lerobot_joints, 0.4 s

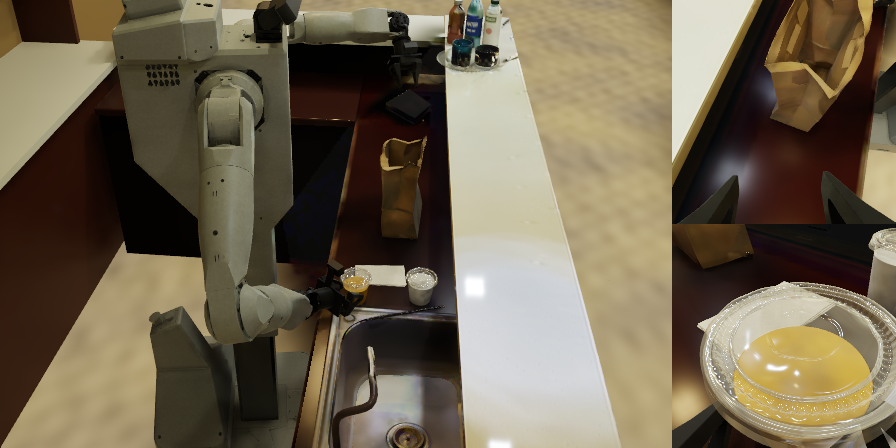R joints -1 -62 74 111 -30 22 -27, 288 -121 214, 74 59 -31, 62 -78 0, 73. L joints 20 78 -19 -81 34 0 88, 524 522 547, 9 -70 -71, -99 -12 0, 50. Torso joints -199. Base. Head -6 57. Camera 152 -1655 1495, 5 82 -56, 100 -6 0
{"right_j1.pos": -1.2, "right_j2.pos": -61.6, "right_j3.pos": 73.9, "right_j4.pos": 111.4, "right_j5.pos": -29.5, "right_j6.pos": 21.6, "right_j7.pos": -26.6, "right_grip.pos": 82, "left_j1.pos": 19.8, "left_j2.pos": 78.5, "left_j3.pos": -19.0, "left_j4.pos": -80.9, "left_j5.pos": 33.7, "left_j6.pos": 0.5, "left_j7.pos": 87.8, "left_grip.pos": 56, "t1.pos": -198.7, "forward.pos": 0.0, "left.pos": 0.0, "turn_left.pos": 0.0, "pan.pos": -6.0, "tilt.pos": 57.5}

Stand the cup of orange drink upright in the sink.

{"right_j1.pos": -1.9, "right_j2.pos": -60.7, "right_j3.pos": 73.8, "right_j4.pos": 110.9, "right_j5.pos": -30.1, "right_j6.pos": 20.9, "right_j7.pos": -26.0, "right_grip.pos": 72, "left_j1.pos": 19.8, "left_j2.pos": 78.5, "left_j3.pos": -19.0, "left_j4.pos": -80.9, "left_j5.pos": 33.7, "left_j6.pos": 0.5, "left_j7.pos": 87.8, "left_grip.pos": 55, "t1.pos": -198.7, "forward.pos": 0.0, "left.pos": 0.0, "turn_left.pos": 0.0, "pan.pos": -6.0, "tilt.pos": 57.5}
